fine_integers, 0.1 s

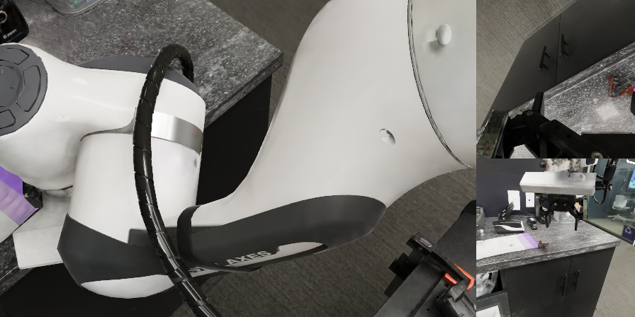R 661 200 145, 21 -19 -96, 56 83 -4, 88. Camera 296 317 777, 38 -37 -85, -69 -73 0
66080,19951,14475,8373,27557,-1766,8820

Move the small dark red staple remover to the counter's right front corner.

73852,23108,11396,9481,26166,-1517,8820
